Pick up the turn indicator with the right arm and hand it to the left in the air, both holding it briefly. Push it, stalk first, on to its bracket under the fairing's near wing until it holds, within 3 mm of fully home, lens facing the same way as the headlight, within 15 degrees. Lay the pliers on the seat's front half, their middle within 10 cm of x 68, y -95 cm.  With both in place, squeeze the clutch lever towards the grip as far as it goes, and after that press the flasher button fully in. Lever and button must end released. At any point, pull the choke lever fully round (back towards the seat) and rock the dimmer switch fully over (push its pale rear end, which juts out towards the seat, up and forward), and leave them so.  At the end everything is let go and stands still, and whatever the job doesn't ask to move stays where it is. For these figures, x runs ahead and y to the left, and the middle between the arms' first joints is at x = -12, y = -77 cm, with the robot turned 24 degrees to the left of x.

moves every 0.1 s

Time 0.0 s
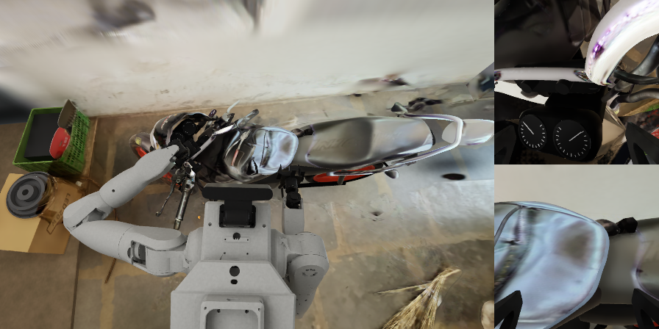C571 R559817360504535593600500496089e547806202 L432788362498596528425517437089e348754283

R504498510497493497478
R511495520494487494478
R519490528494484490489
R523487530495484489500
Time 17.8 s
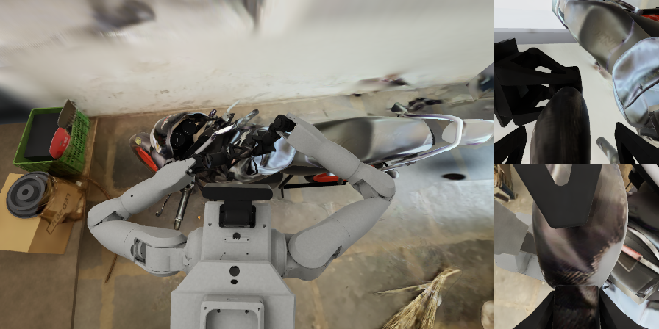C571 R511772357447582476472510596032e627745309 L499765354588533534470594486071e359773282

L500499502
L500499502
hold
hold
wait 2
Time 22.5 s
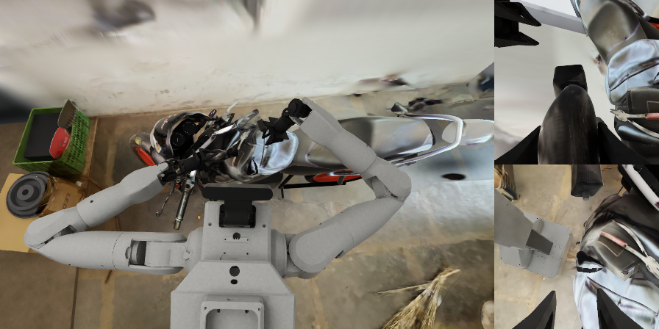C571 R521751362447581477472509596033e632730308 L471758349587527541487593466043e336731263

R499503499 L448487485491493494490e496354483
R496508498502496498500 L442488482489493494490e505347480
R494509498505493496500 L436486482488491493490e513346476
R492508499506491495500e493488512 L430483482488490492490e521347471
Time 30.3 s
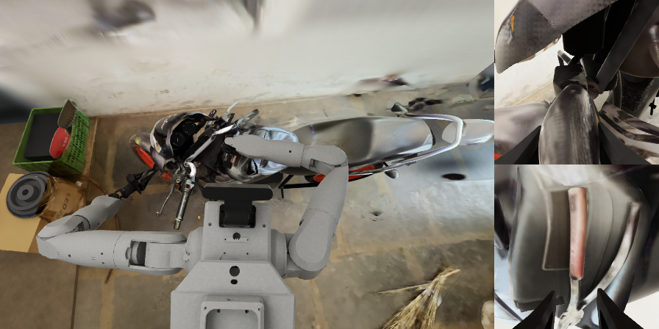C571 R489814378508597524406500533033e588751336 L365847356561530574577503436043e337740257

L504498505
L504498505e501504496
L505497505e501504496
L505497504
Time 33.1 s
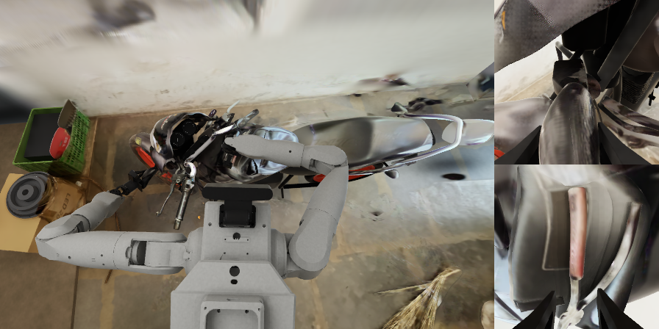C571 R489814378508597524406500533033e588751336 L367848359560538571575503434043e337739257

L500500500500500500490
L500500500500500500490
L502497503
L502497503
L500497501
L498497499
L498497499
L497498497
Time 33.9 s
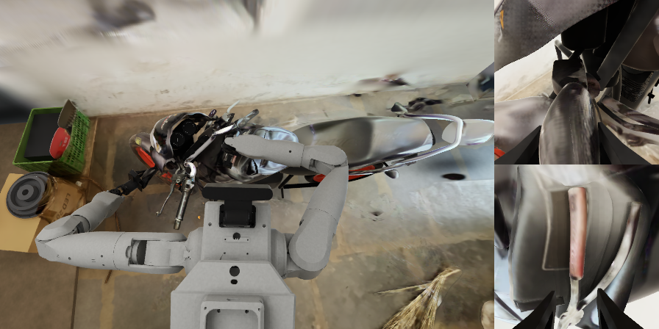C571 R489814378508597524406500533033e588751336 L367848359560538570575503434043e337740256

L496499495
L496499496
L496499497
L496499498
L497499497
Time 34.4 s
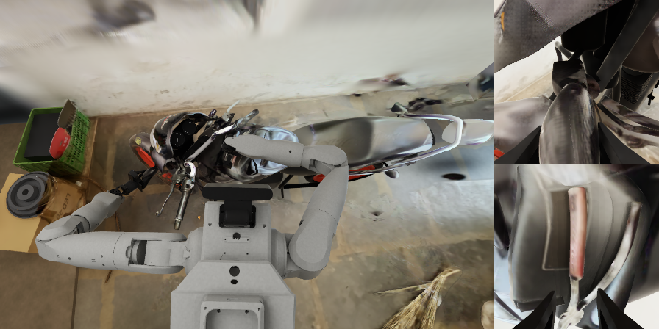C571 R489814378508597524406500533033e588751336 L367848359560537571575503434043e337740256

L497499497
L497499498
L497499499
L498499499
R500503500 L498499499
R500506501 L498499499
R500508501 L498499499
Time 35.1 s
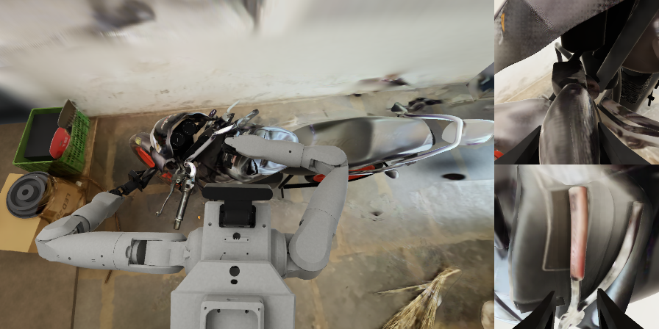C571 R489815379509597524406500533033e588751336 L367848359560537571575503434043e337740256

R500509501 L498499499
R498506500 L498499499
R498506500499499501500 L498499498
R498507501 L498499499
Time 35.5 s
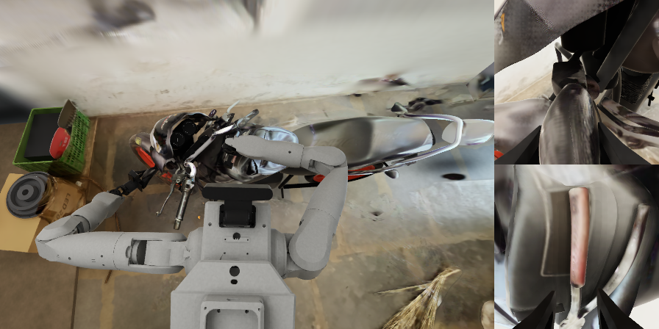C571 R489817379508597523406500533033e588752336 L367848359560537571575503434043e337740256

R499508501 L498499499
R499509501e498510496 L498499499
R499506500e498509496 L498499499
R499507499 L497499499
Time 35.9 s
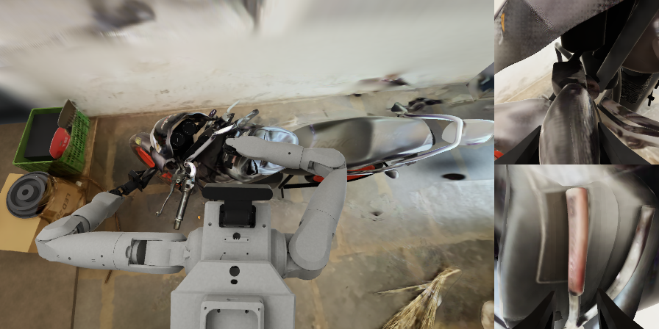C571 R489820380508597523406500533033e588755335 L367848359560537571575503434043e337740256

R499507500 L498499499
R499507501 L498499499
R499508501 L497499499
R498508501 L498499499
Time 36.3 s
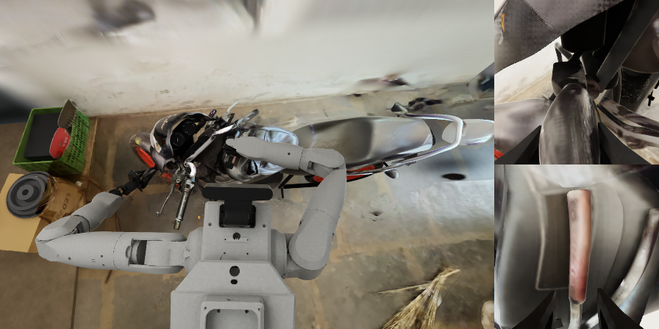C571 R490822380508597523406500533033e588756334 L367848359560537571575503434043e337740256

R499507501 L498499498
R499507501e498509496 L498499499
R499508501e497510496 L498499499
R498507499 L498499499
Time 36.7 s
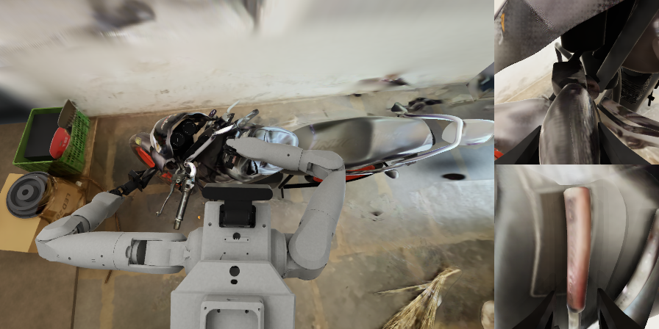C571 R490825381508597523406500533033e587758333 L367848359560537571575503434043e337740256

R498506499 L498499499
R498505501 L498499499
R499506501 L498499499
R499507500 L498499499
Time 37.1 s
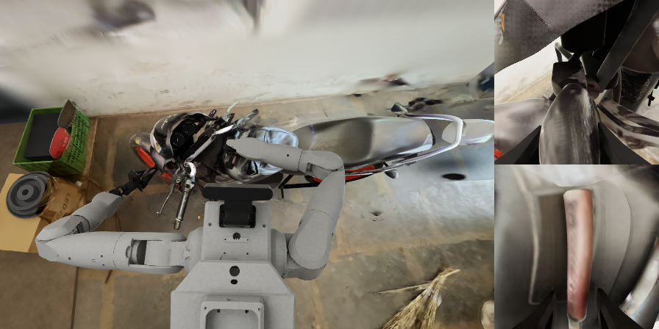C571 R490826381508597523406500533033e587759333 L367848359560537571575503434043e337740256

R499506500 L498499499
R498505501 L498499499
R500500500 L498499499
L498499499
L497499499
L498499499
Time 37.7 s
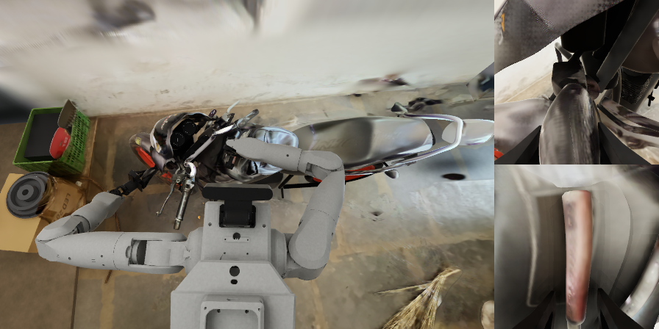C571 R490827381508597523406500533033e587759333 L367848359560537571575503434043e337740256

R499501500500500500466 L499501501500500500528
R500500500500500500466 L499503503500500500528
R500500500500500500481 L500505503500500500525
R500500500500500500484 L501507501499500501507
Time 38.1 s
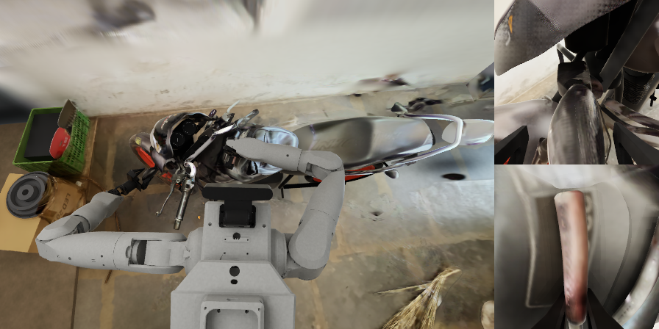C571 R490827381508597523405500533016e587759333 L366847360560536571575504434069e337740256

R500500500500500499484 L504506500
R500500500500500499484 L503505500
L503505500
L503505499
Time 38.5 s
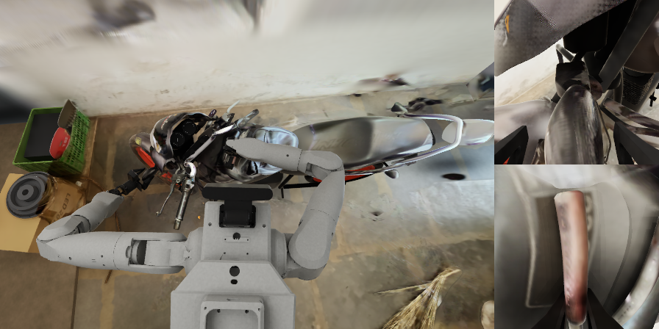C571 R490827381508597523405500533016e587759333 L366848360561535571575504434069e338741256

L502504499
L501502499
hold
hold
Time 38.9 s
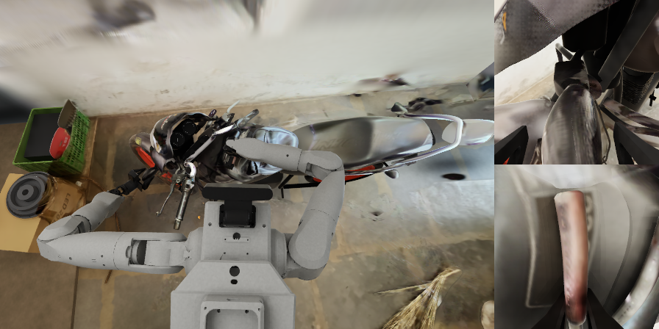C571 R490827381508597523405500532016e587759333 L367848360561536571575504434069e337740256

hold
R499495494 L492494490
R497490488 L485486479
R499479483 L480479473
R499469484 L478480469498501502500
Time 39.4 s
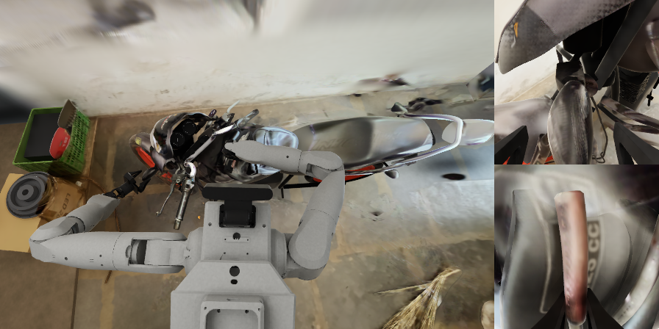C571 R489825375510597521405503532016e587759333 L363844355561535571575504434069e336734255

R506461492 L485476473498502503500
R510459498502500502490 L492471476498503504500
R517463499502502502490 L495467479498504505500
R521466499501503502490 L495466479497505506500
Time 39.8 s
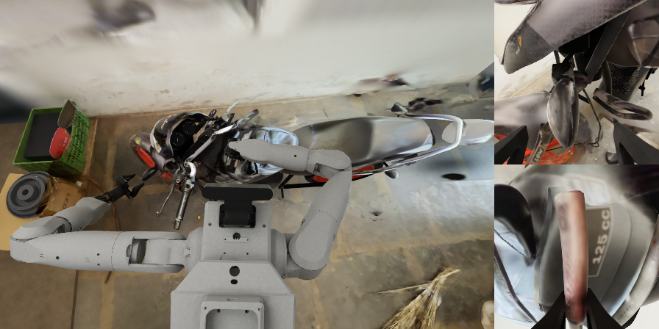C571 R494811371509597521406502533016e594753332 L359832345562541567572506431069e333716254

R529474501500506502490e528475496 L499466482497506507500
R533480504500508502490e531474494 L502465484497507508500
R536484509501509502490 L505465486496507508500
R536489510501509502490 L506465486495507508500
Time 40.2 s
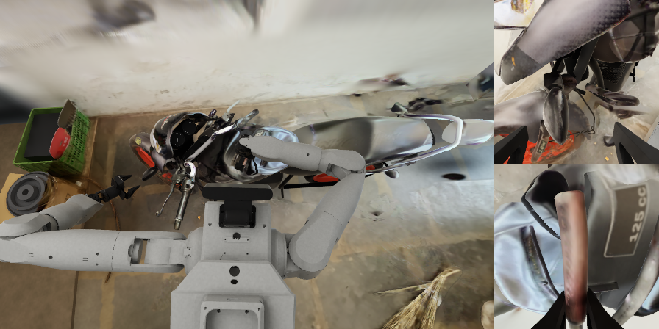C571 R507806370511598518409502542016e605746329 L361819339563550560564510424069e334697254

R536494508500509502490 L506465487496507508500
R536496508499510502490 L506464488496507508500e509456491
R535498511499509503490e526487485 L506464489496506508500e511458487
R535500513500509503490e525487485 L507460491497507509500
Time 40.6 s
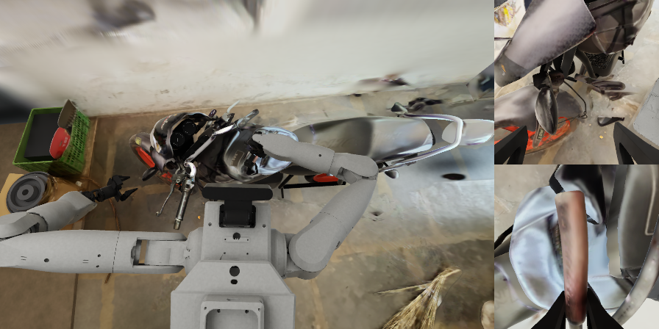C571 R521806372511599513415502553016e614743323 L364808333562560550556511418069e337681252

R536500518500509502490 L510458492497508509500
R534499522501509502490 L507461492497507509500
R531501521501508502490 L510466490496507509500
R531504519500508502490 L515467491495508509500e518464490
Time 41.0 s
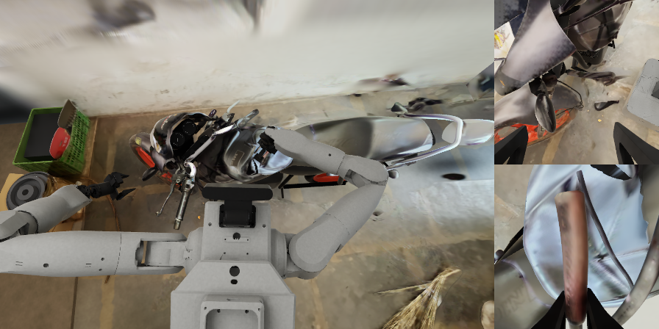C571 R535808378511599511422502563016e621741317 L368794329559570541545513412069e344664250

R531505518499508502490 L519468494495508509500e518466490
R532505519499507502490 L521468497496508509500
R532504520500507502490 L524471498496509509500
R532504521500508502490 L526475495495509510500
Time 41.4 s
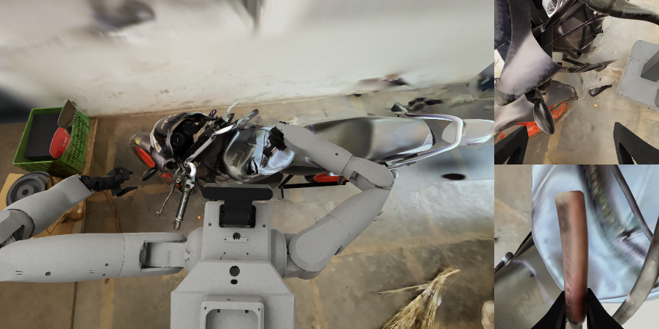C571 R547811384511599507429503570016e625741313 L377782329553579530533513407069e350652247

R532504520500508502490 L528479497495508510500
R532504520500508502490 L530480498495508509500
R532504520500508502490 L530483499495508509500
R531505520500508502490 L530484498494508509500e513484504
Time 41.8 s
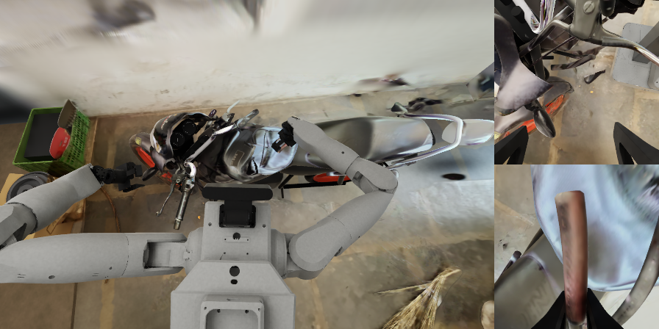C571 R560814390510599504437503577016e627740310 L389774329545587520520511403069e357643249

R531505520500508502490 L531484498494508509500e512485505
R531505519500507501490 L531483499495508509500
R531507518500507501490 L531483499495508509500
R530508518500507502490 L530486498495508510500
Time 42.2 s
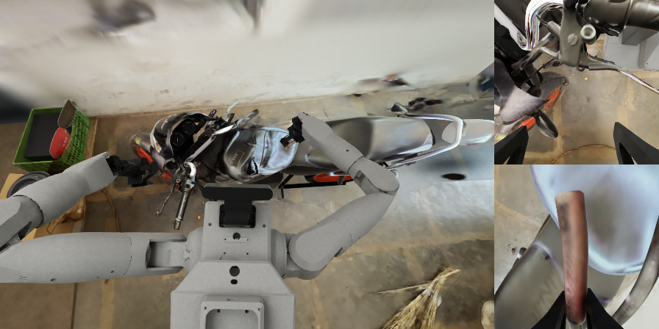C571 R573818396510600501445505583016e628741309 L401767330534593510507508401069e362637252

R530511517500508502490 L532490496494508509500
R530512516500508502490 L533492495494508509500e509491519
R530513516500507502490 L534497494494507508500e507495522
R529513516500507502490 L535500493495507508500
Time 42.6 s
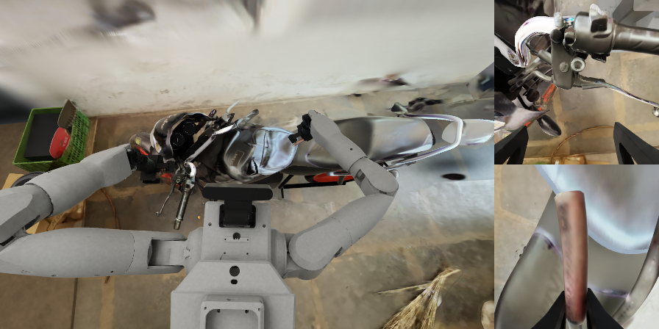C571 R586824400508600497454506589016e628742308 L415763330522597502495503400069e367633260

R529514516500507501490 L535505490494506507500
R527513516500507501490 L534508489494506508500
R524513517500506502490 L532512489494506507500
R524514517500506502490 L531516487494506506500e508505543
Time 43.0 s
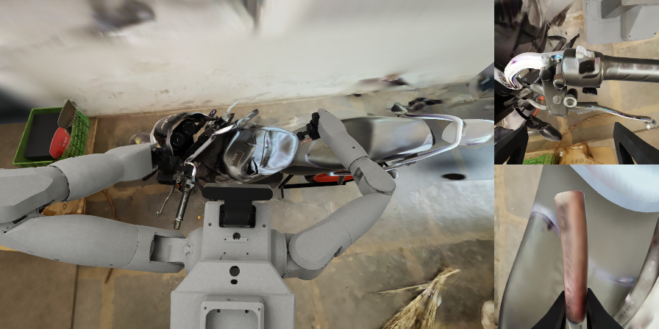C571 R598831404507600494463508592016e627744309 L428765327512599495486497401069e372631274

R525516516501506502490 L530518486494505506500e508508545
R524519515501506502490 L533518487495505505500
R512511510501503501490 L519513489496503503500
R507512508501502501490 L504507492497500502500
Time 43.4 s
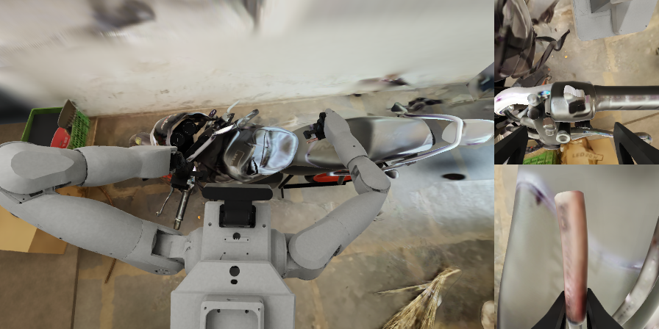C571 R608838407506600493469508595016e624747311 L438770323505599490481491402069e377633288

R505514508 L498501497
R508515510
R505509506e493510502
R503508505e494509501
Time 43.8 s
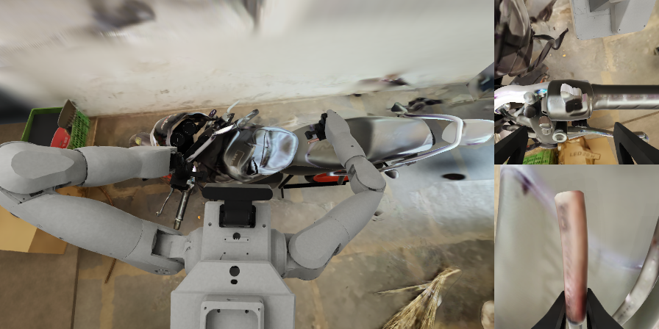C571 R611843409505600494470507595016e621750312 L437770323505599490482491402069e377633288

R500509504
R500509504
R501506505
R501504505
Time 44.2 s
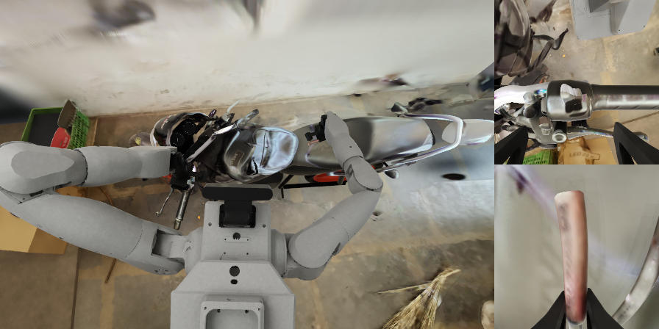C571 R612847409505600493470508595016e620752312 L438770323505599490482491402069e377633288

R501504505
R500505505
R500506505
R499503505
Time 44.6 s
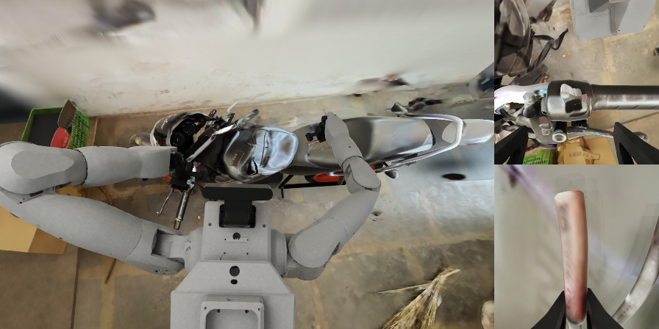C571 R613849409505600493470508595016e619753313 L438770323505599490482491402069e377633288

R498500504
R497497505
R498497505
R498497505
R497497505
R498497504
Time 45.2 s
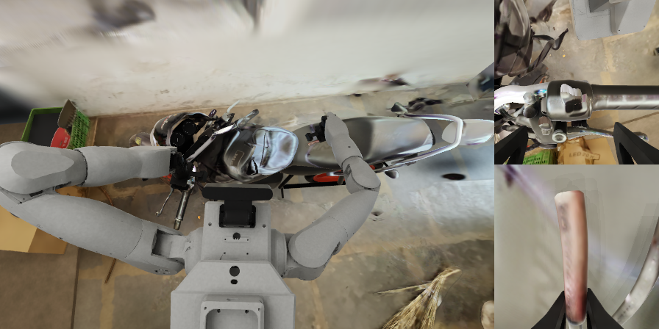C571 R613849410505600494470507595016e619754313 L438770323505599490482491402069e377633288

R499498503
R500499502
R499499501
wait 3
R501502501
R501505500
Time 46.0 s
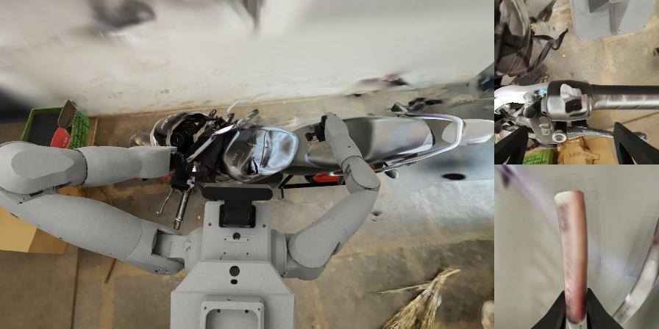C571 R613849411504600495469506595016e618754313 L438770323505599490482491402069e377633288

R500508500
R499507499
R499509497
R499510497
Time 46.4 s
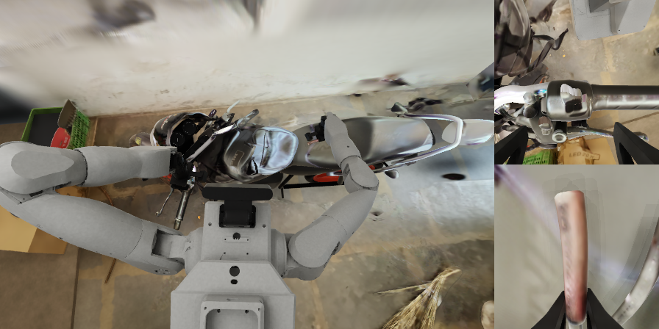C571 R613851411504600495470506595016e617754314 L438770323505599490482491402069e377633288

R500509497
R500510497
R499510497
R499508497
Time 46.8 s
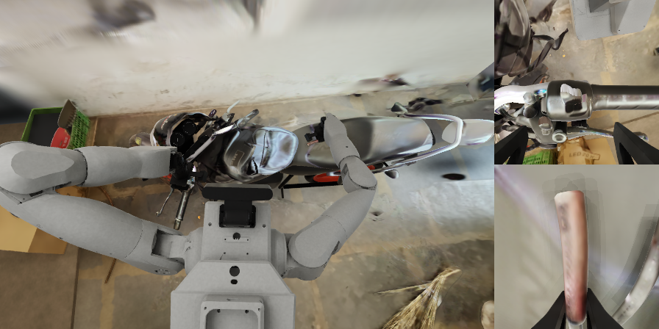C571 R613853411504600495470506595016e616755314 L438770323505599490482491402069e377633288

R499509497
R499510497
R499512497
R499513497
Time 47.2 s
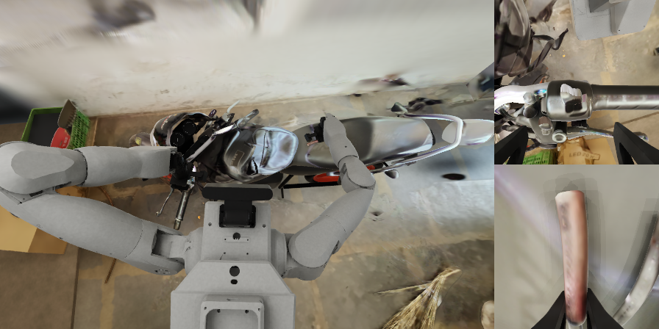C571 R613854412505600495470506595016e615756315 L438770323505599490482491402069e377633288

R498511496
R500500500
hold
hold
R500503499
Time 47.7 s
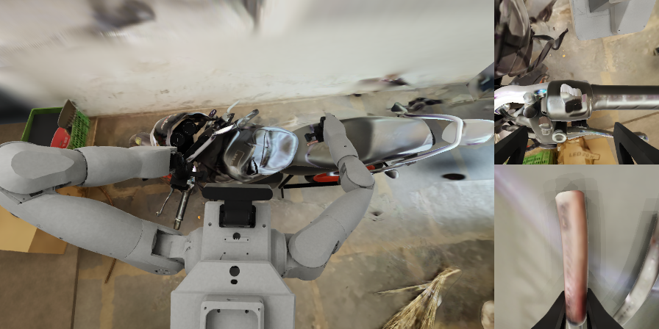C571 R613854412504600495470506595016e615756315 L438770323505599490482491402069e377633290

R500503499500500500519 L506511498501501504469
R500502499500500500519 L511521496501502508469
R500500498500500500516 L510527492499502509481
R500497497 L505527488498501508500
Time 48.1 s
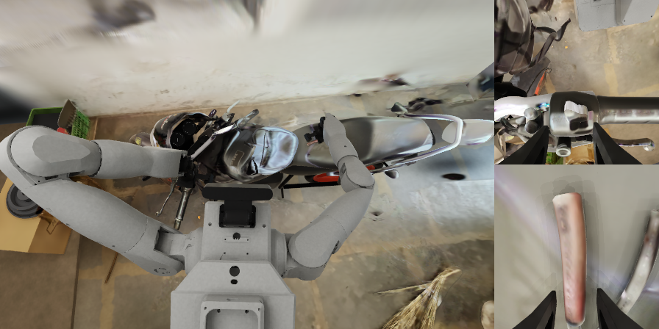C571 R613855412504600496469505595033e615756315 L441775323498600493481493402036e382634299

R500483498 L501520493499501504500
R503469498 L500516495
R505460498 L498511498
R504458498 L498509499
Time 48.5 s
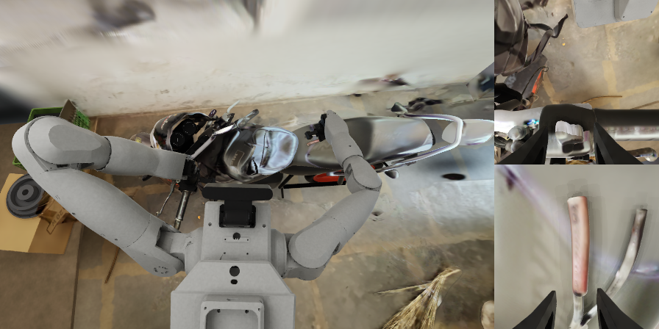C571 R612844411505600495468506595033e620752313 L441781321494600492481491402037e385638307

R502475497 L498506499
R501480495 L499504501
R500480493 L498504501
R498479493 L498504501
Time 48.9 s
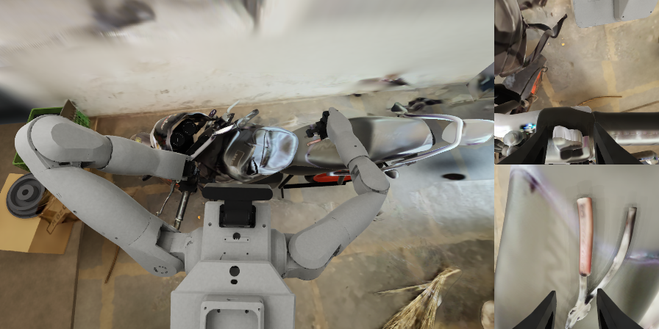C571 R611836410504600495468506595033e624748310 L441783320494599492481491402037e385639308

R502485497 L498503500
R502487497
R500489495
R500489495
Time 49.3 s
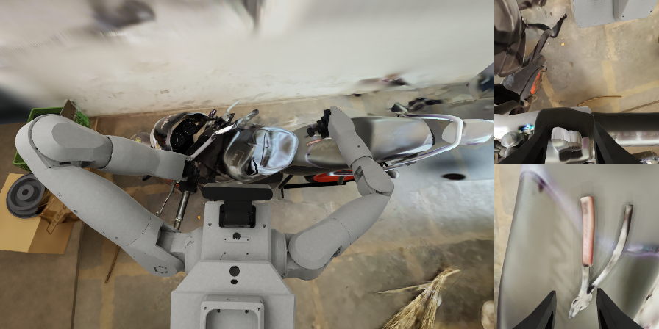C571 R611831409505600495468506595033e626746309 L441783320494599492481491402037e385639308

R501490497
R501490497
R501491497
R501491497e502501496
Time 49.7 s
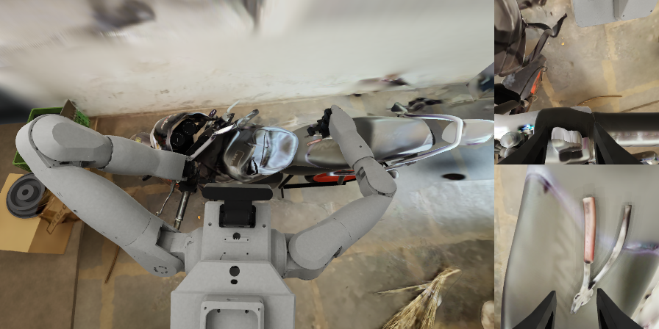C571 R611827408504600496468506595033e628744308 L441783320494599492481491402037e385639308

R501491497
R501497497
R502503494
R502503495
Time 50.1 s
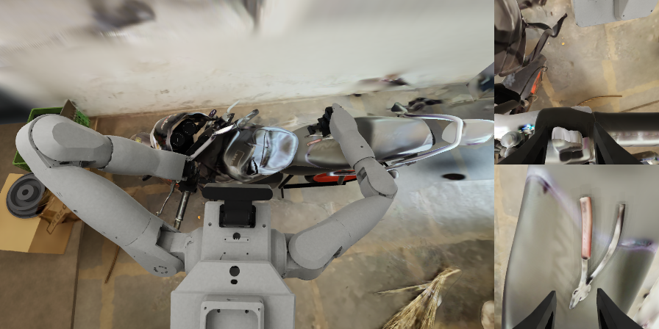C571 R610825409504600496469505595033e628744307 L441783320494599492481491402037e385639308

R502502496
R502502496
R502502496
R502502497
hold
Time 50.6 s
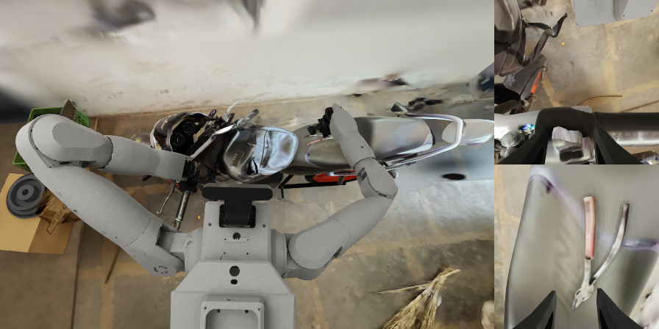C571 R611825408504600495469506595033e628744307 L441783320494599492481491402037e385639308

hold
hold
hold
L500500500500500501463
L501500500500500501463
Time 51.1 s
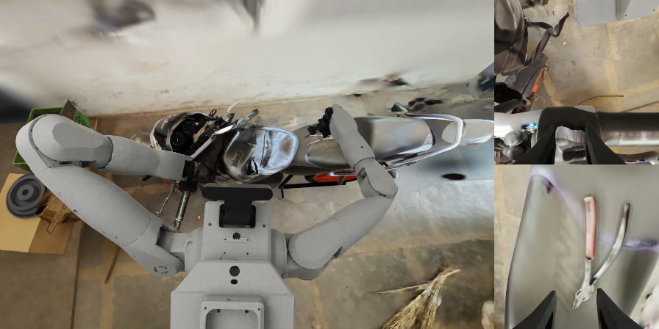C571 R611825408504600495469506595033e628744307 L441784321494600493481492402023e385639308

L501500499499499500478
L500500499500500500478
L500500499500500500478
L501498500499499492490
L500497500497498484490
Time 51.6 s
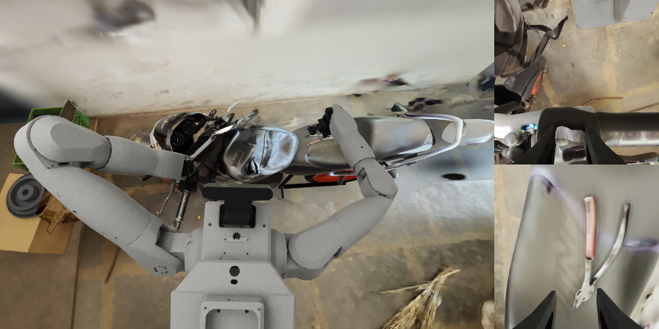C571 R611825408504600495469506595033e628744307 L441783321500600491481491402023e382640306

L499497500497497479490
L500495501497497479490
L500495501497497480490
L499495500497498480490
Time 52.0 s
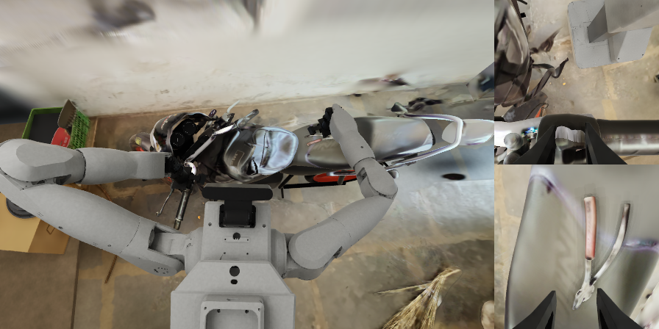C571 R611825408504600495469506595033e628744307 L440782321529595486481491402023e365647294

L499496500497498480490e460530465
L499495500497498480490e462533466
L499496500498499487490
L499497499499500496490
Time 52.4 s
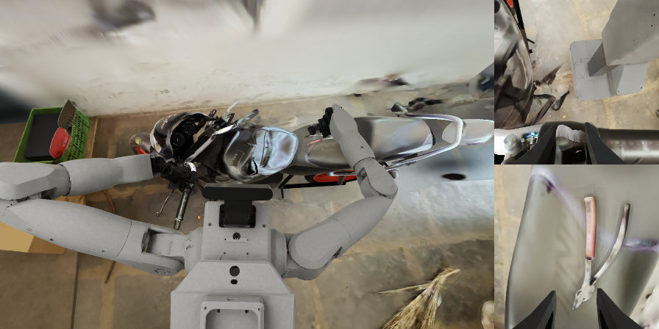C571 R611825408504600495469506595033e628744307 L441782321549585484483491402023e354657284

L498498498
L498498498
L498498499
L499498499
L498498499
L498498498
L499499499500500501514
L500500500500500500511
L496491504500501503510
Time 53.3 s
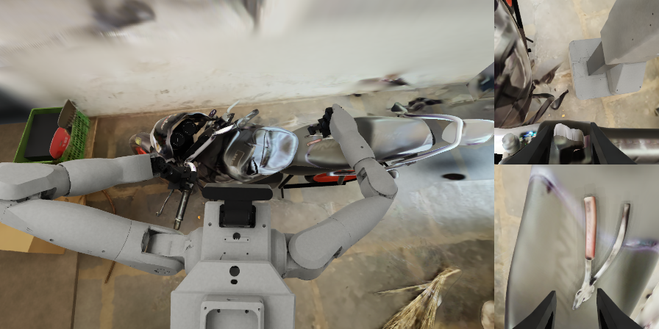C571 R611825408504600495469506595033e628744307 L440782321548586483482490402032e354656284

L491483509501501505500
L485483516502501505500
L482488521503500504500
L481496522502500504500
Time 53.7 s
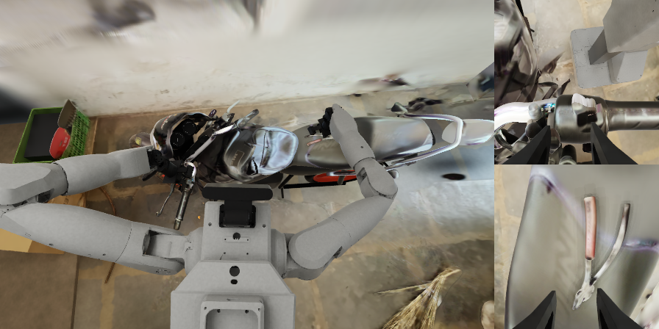C571 R611825408504600495469506595033e628744307 L434776327542589484482491402032e356651281

L483500516501500503500
L487501512e497503499
L495505506e495508501
L500509503
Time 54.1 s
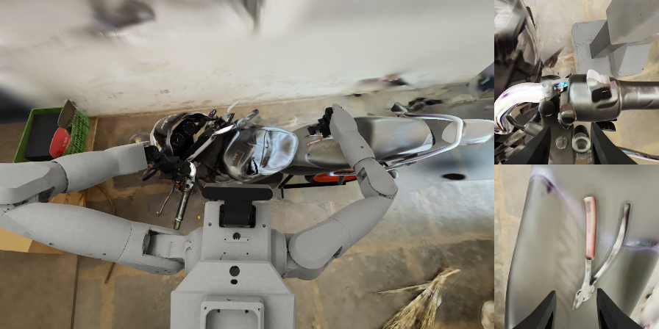C571 R611825408504600495469506595033e628744307 L430777330540590484482491402032e356652282

L502510501500500500500
L501506501
L501505502
L501506502
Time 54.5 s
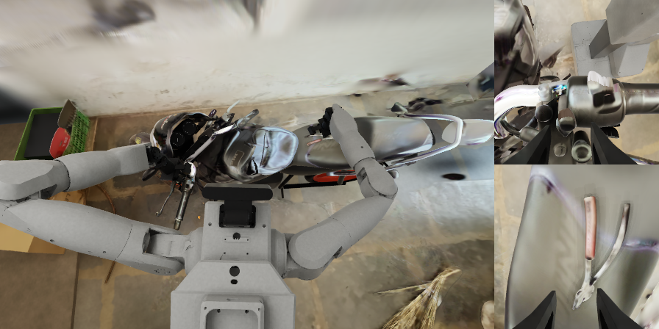C571 R611825408504600495469506595033e628744307 L431780330540590484481490402032e356654284

L502507501
L502507499
L502506500
L501503501
